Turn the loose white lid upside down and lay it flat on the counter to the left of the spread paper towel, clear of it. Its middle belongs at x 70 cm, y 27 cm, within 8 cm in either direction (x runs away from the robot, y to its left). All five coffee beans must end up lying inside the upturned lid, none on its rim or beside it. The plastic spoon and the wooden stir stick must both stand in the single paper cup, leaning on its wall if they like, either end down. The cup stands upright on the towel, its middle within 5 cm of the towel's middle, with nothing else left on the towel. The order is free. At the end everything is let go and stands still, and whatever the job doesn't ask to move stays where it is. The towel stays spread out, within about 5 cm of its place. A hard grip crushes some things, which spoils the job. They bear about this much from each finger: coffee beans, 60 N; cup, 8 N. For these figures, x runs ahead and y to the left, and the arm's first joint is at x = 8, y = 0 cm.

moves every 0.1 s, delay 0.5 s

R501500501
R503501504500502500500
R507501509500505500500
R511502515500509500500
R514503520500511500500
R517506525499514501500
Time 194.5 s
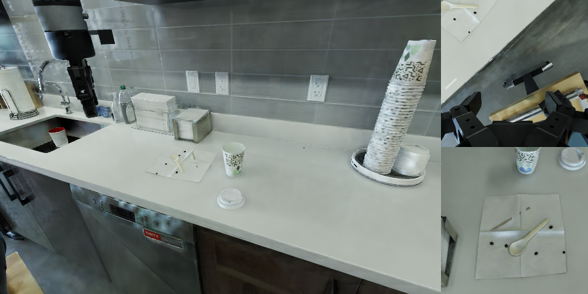C528 R428538370499600502545502411085

R520507529499516501500
R523510534499518501500
R524512538500520500500
R525515542499522500500
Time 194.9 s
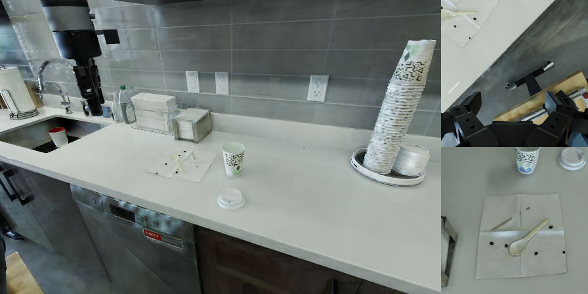C528 R431538374500600503536503407085

R525518545499523500500
R526522547499524501500
R526526550500525501500
R525529552500526501500
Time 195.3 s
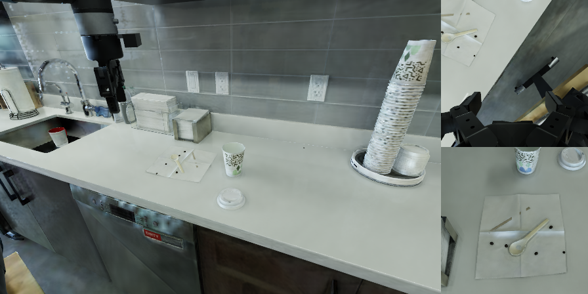C528 R440542388499600502512502401085

R523533553499527500500
R521536553499527501500
R520540554499527501500
R518542553500526501500
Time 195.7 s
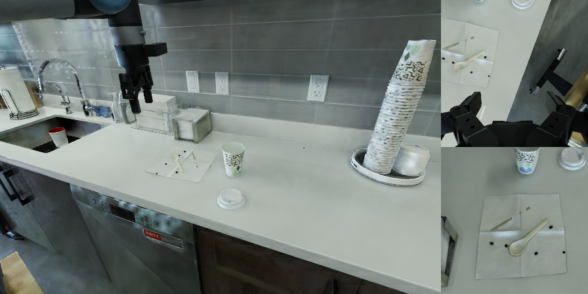C528 R448548402499600502485502401085

R515546552499526500500
R513547550499526500500
R511549548499526500500
R509549545499524500500
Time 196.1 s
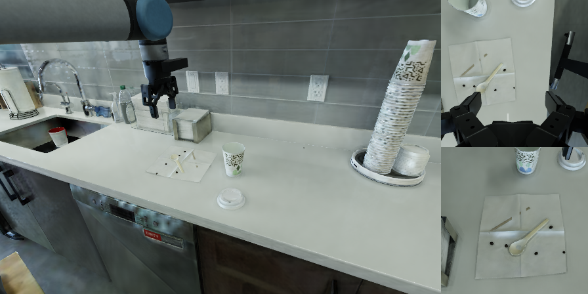C528 R457560422499600501453501412085

R506549542499523500500
R504548538499521501500
R502546534500520501500
R501542530500517500500
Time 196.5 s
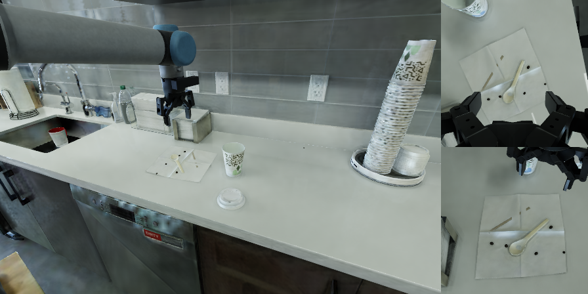C528 R462576440500600501427501431085

R499538526499516500500
R499534521499513500500
R498528517499511501500
R498522512500507500500
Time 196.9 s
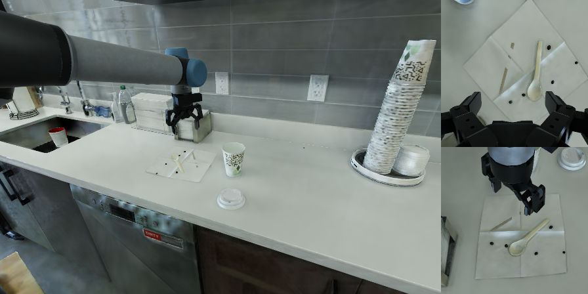C528 R464593454500600501411500454085

R498514508500505500500
R499508503
R499504500
R499503499
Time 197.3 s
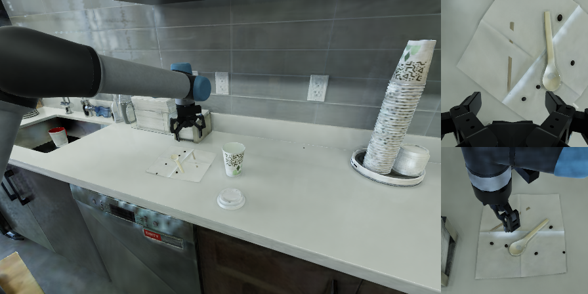C528 R464604462500600500405500470085

R499503499
R499503499
R499502499
R499502499
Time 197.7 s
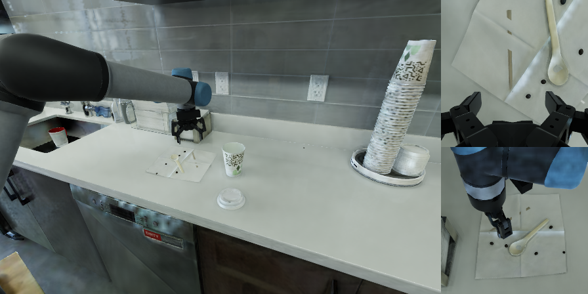C528 R464607464501600501403501474085

hold
hold
hold
hold
R500501500500500500460
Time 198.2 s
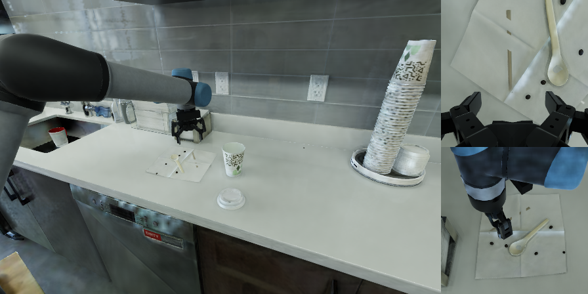C528 R464608464500600500403501474085

R500502501500500500460
R500503501500500500460
R501503501500500500460
R501502500500500500463
R501502500500500500475
R501502500500500500488
R502502501
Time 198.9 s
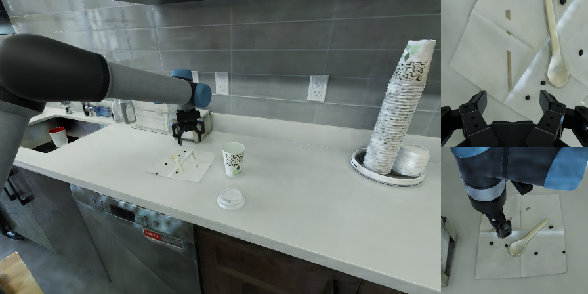C528 R464608464500600500403500474057

R502502501
R502502501
R502501501
R502501501
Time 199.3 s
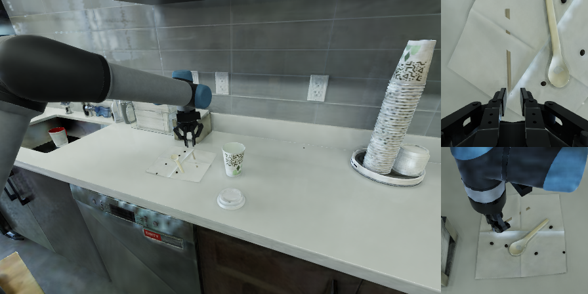C528 R464609464500600500403500474020

R502502500
R502502500
R502502500
R502502500
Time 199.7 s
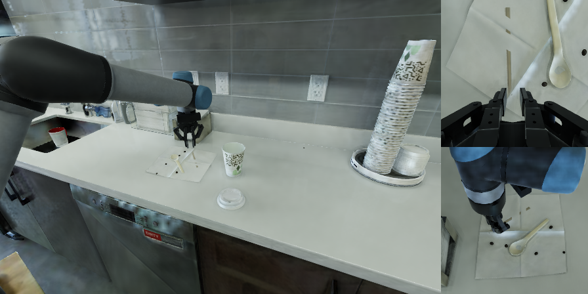C528 R464610464500600500403500474020

R502502500
R503502500
R503503500
R503503500
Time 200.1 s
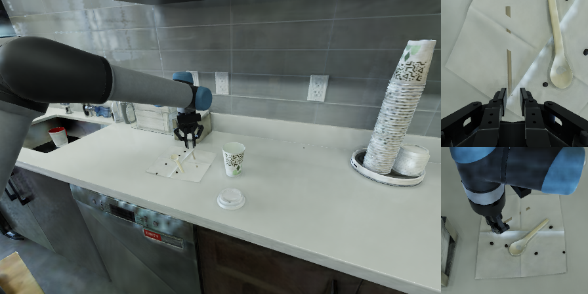C528 R464611464500600500403500474020

R502502500
R502502500
R503502500
R503503500
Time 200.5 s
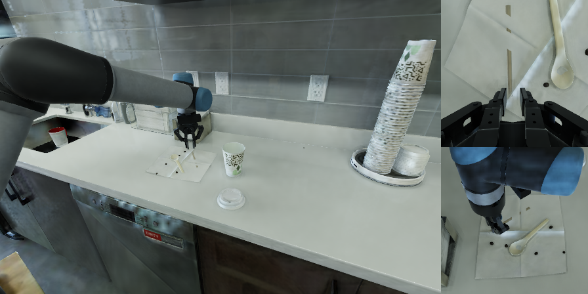C528 R464612465500600500403500474020

R503502500
R502502500
R502502500
R503502500
